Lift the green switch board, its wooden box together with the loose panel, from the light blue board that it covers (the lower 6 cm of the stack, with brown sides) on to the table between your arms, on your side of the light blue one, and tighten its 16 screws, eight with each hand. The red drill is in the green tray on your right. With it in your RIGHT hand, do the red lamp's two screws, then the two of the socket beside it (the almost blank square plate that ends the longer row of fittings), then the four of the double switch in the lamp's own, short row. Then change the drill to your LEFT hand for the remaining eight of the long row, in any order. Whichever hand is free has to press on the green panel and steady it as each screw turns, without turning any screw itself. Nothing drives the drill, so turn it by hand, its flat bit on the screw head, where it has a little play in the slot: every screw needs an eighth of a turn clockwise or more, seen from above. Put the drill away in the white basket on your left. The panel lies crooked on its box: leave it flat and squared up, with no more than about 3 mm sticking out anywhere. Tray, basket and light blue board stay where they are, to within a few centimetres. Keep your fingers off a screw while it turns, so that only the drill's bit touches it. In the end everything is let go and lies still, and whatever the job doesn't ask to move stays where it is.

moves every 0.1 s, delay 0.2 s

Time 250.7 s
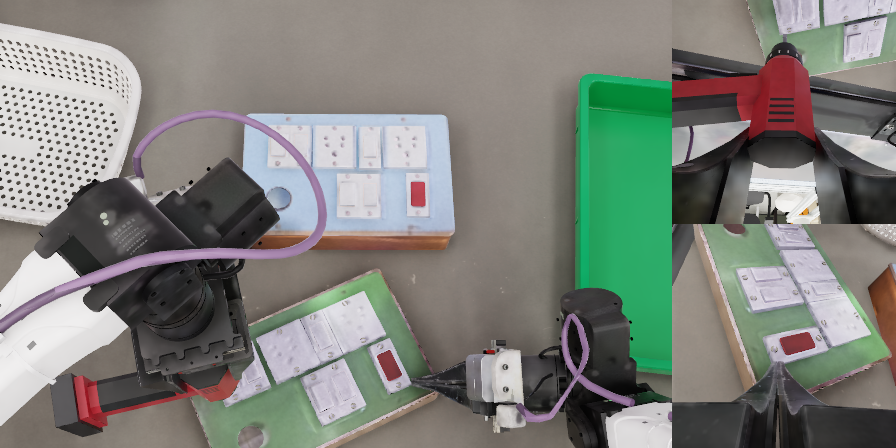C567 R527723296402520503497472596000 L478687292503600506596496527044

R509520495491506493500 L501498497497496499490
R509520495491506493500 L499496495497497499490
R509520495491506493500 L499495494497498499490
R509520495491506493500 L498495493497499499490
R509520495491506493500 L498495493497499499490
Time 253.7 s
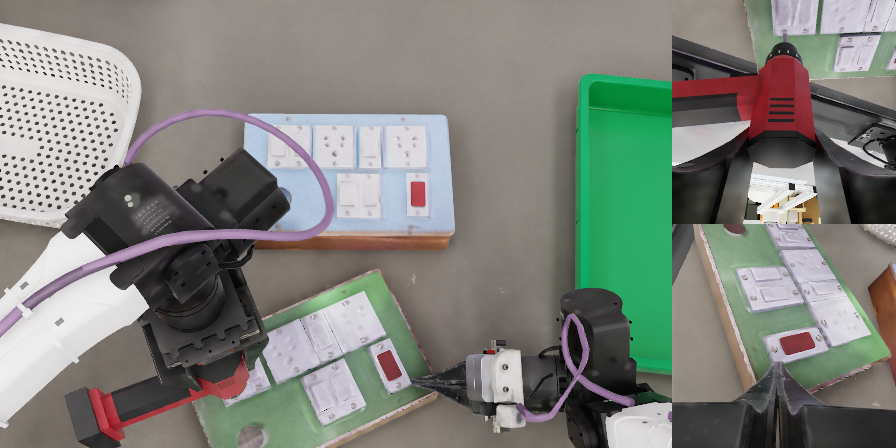C567 R527723296402520503497472596000 L480689293502600502592498539044

R509520495491506493500
R509520495491506493500
R509520495491506493500
R509520495491506493500
R509520495491506493500
R509520495491506493500
R509520495491506493500 L500503500
R509520495491506493500 L501506500498500502490
R509520495491506493500 L501509501497500503490
R509520495491506493500 L501511501496500504490
R509520495491506493500 L502514501495500504490
R509520495490506493500 L502516501495500505490
R509520495491506493500 L502516501494500505490
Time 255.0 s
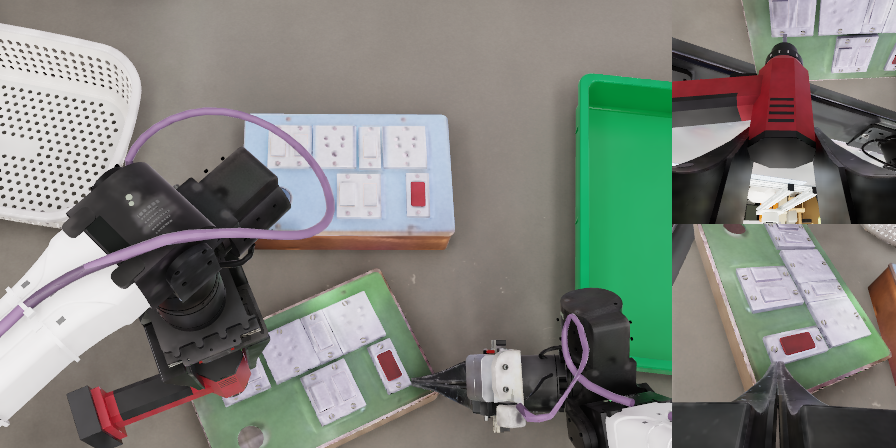C567 R527723296402520503497472596000 L480690293501600501592498539044

R509520495491506493500 L502516501494500505490
R509520495491506493500 L501514500495500505490
R509520495490506493500 L500513499495500505490
R509520495491506493500 L501513499495500505490
R509520495491506493500 L501513499495500505490
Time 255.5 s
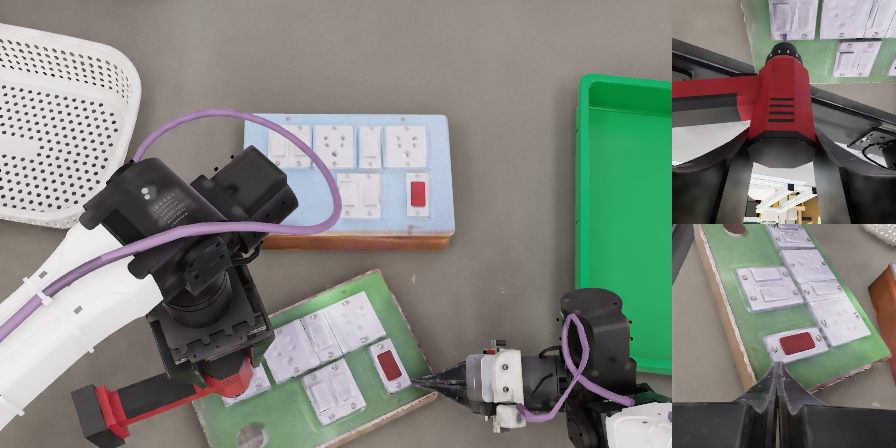C567 R527723296402520503497471596000 L481691294500600500592500539044

R509520495491506493500 L501513499495500505490
R509520495491506493500 L500513499495500505490
R509520495490506493500 L500513499496500504490
R509520495491506493500 L500513499496501504490
R509520495491506493500 L500513499496501504490
R509520495490506493500 L498503497499500501490
R509520495491506493500 L496494496502500498490
R509520495491506493500 L496493494503501498490
R509520495491506493500 L495491492503501497490
R509520495490506493500 L495491493503501498490
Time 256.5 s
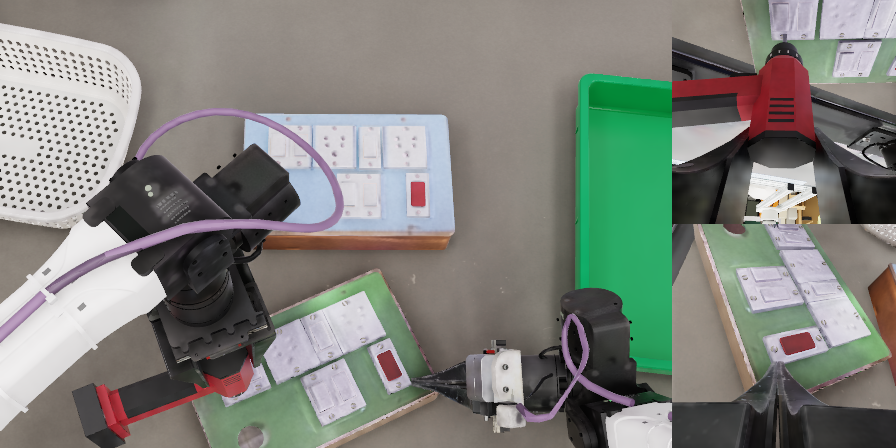C567 R527723296402520503497471596000 L481691294500600500592500539044

R509520495491506493500 L496493494
R509520495491506493500 L497495495
R509520495491506493500 L497497495
R509520495490506493500 L497497495
R509520495491506493500 L497497495
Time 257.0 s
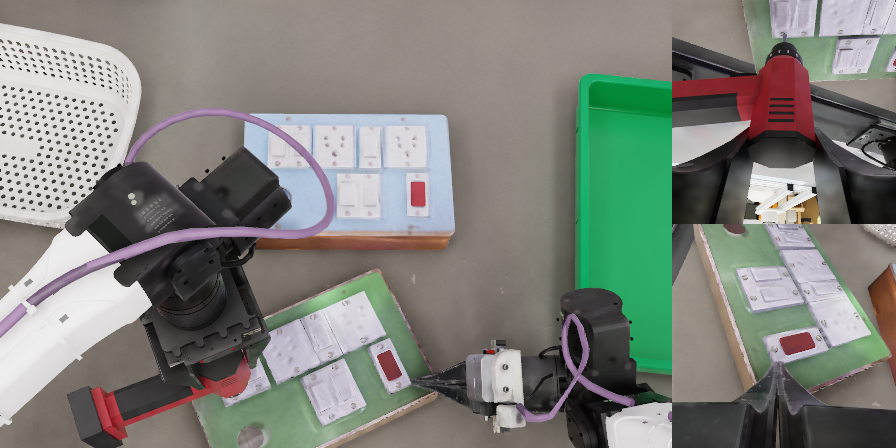C567 R527723296402520503497471596000 L480690293502600502592498539044

R509520495491506493500 L497497497
R509520495491506493500 L498497498
R509520495491506493500 L499499498
R509520495490506493500
R509520495490506493500
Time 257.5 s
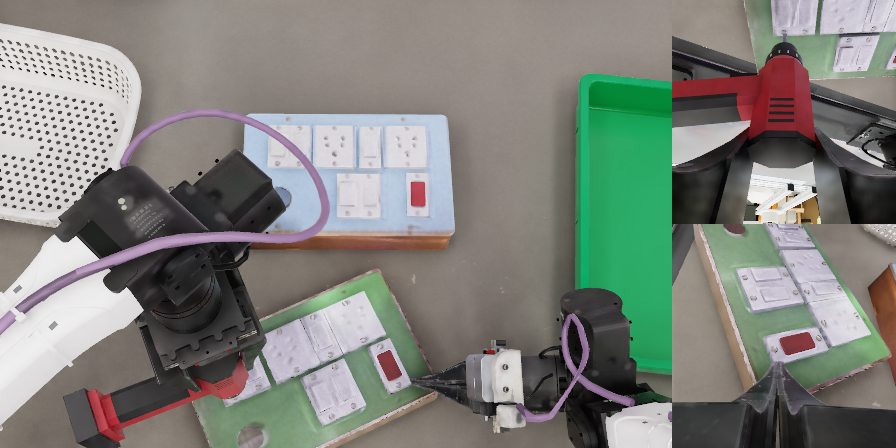C567 R527723296402520503497471596000 L480689293503600503592497539044

R509520495491506493500
R509520495491506493500
R509520495491506493500
R509520495490506493500
R509520495491506493500
R509520495491506493500
R509520495491506493500 L500503501499500501490
R509520495491506493500 L501506502498500502490
R509520495491506493500 L501509502497500502490
R509520495491506493500 L502511503496500503490
R509520495490506493500 L502514503495500504490
R509520495490506493500 L503516504495500505490
R509520495491506493500 L503516504495500505490
R509520495491506493500 L503515504495500504490
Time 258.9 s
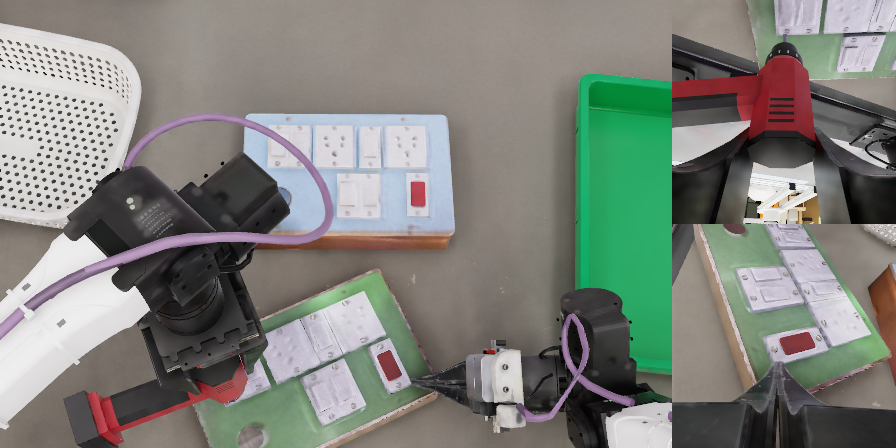C567 R527723296402520503497471596000 L480691292500600500592500539044

R509520495491506493500 L503513503496500504490
R509520495490506493500 L503513503496500504490
R509520495490506493500 L502513504496500504490
R509520495491506493500 L503513503496500503490
R509520495490506493500 L503513503496500503490
R509520495491506493500 L503513503496500503490
R509520495491506493500 L503513503496500504490
R509520495491506493500 L502513503496500504490
R509520495490506493500 L502512503496500503490
R509520495490506493500 L502512503496500503490
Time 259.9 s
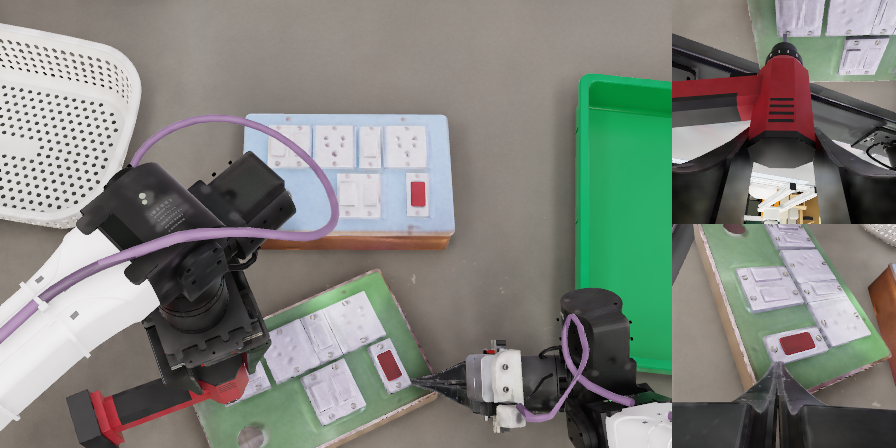C567 R527723296402520503497471596000 L480691293499600499592501539044

R509520495491506493500 L502512502496500503490
R509520495491506493500 L500503501500500500490
R509520495491506493500 L498494500503500497490
R509520495491506493500 L499492500503500497490
R509520495490506493500 L500491500504500496490
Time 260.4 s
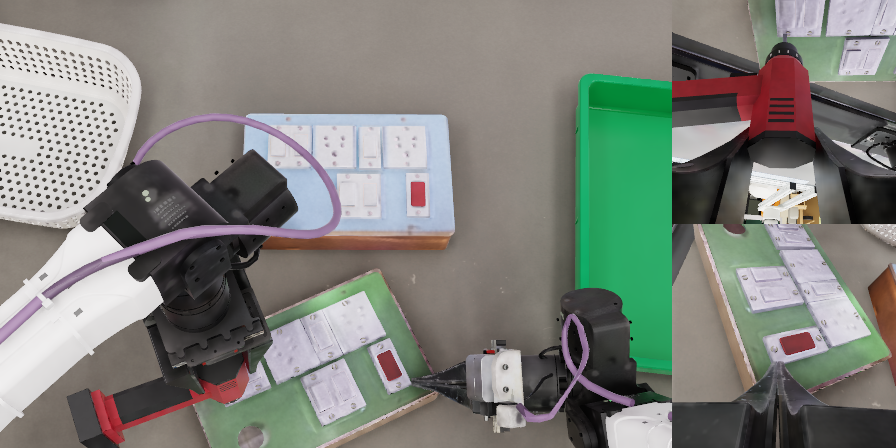C567 R527723296402520503497471596000 L480691293499600499592502539044

R509520495490506493500 L500491501504500496490
R509520495491506493500 L500491501503500497490
R509520495491506493500 L500492501503500497490
R509520495491506493500 L501493501503500497490
R509520495490506493500 L501493501503500497490
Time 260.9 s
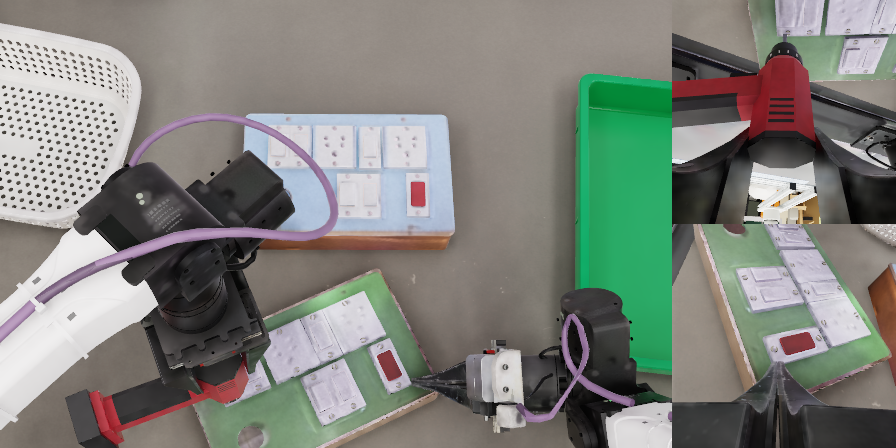C567 R527723296402520503497471596000 L480691292500600500592501539044

R509520495491506493500 L500493501503500497490
R509520495491506493500 L501494501503500497490
R509520495491506493500 L501495501502500498490
R509520495490506493500 L501498502
R509520495490506493500 L501500502
R509520495491506493500 L502500502
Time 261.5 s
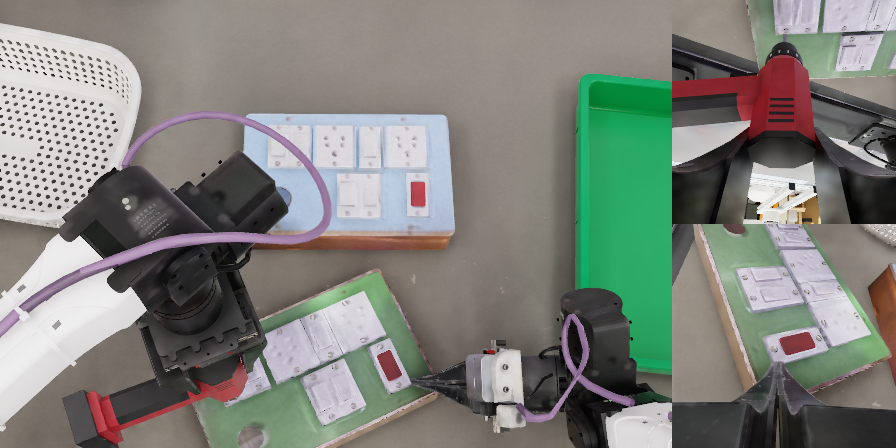C567 R527723296402520503497471596000 L480689292502600502592498539044

R509520495491506493500 L501500502
R509520495490506493500 L501500502
R509520495490506493500 L501500502
R509520495491506493500 L501500502
R509520495491506493500 L501500502
R509520495490506493500
R509520495491506493500
R509520495491506493500
R509520495490506493500
R509520495490506493500
R509520495491506493500
R509520495491506493500
R509520495491506493500
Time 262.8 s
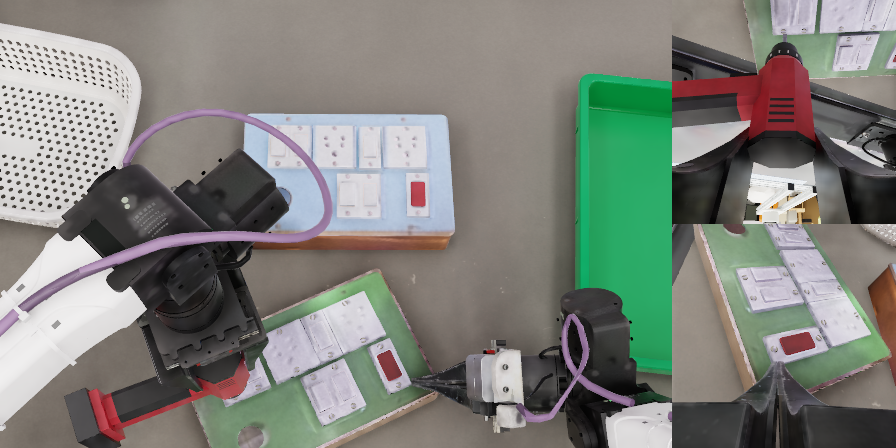C567 R527723296402520503497471596000 L480689293502600502592497539044

R509520495490506493500
R509520495490506493500
R509520495491506493500 L501503500
R509520495491506493500 L501506501498500501490
R509520495490506493500 L502509501497500502490
R509520495491506493500 L502511501496500503490
R509520495491506493500 L502511500496500504490
R509520495490506493500 L501510500497500503490
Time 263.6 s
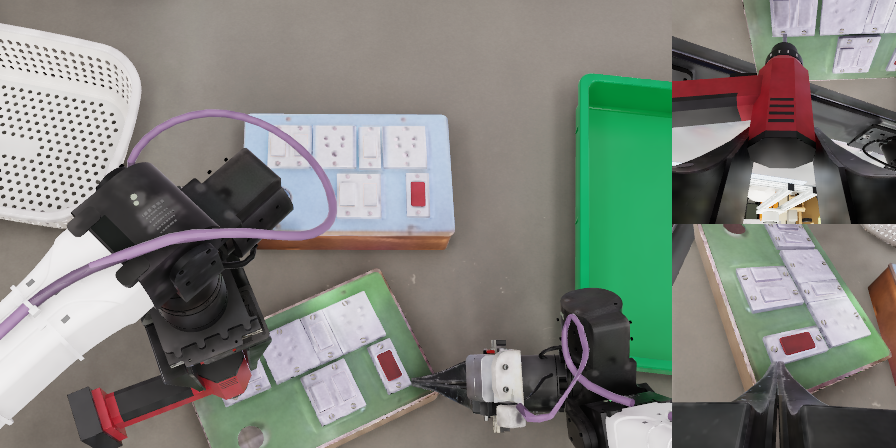C567 R527723296402520503497471596000 L481691293500600500592500539044

R509520495491506493500 L501510500497500503490
R509520495491506493500 L500513501496500503490
R509520495491506493500 L501516501495500504490
R509520495490506493500 L501516501496500504490
R509520495490506493500 L501515499496500504490
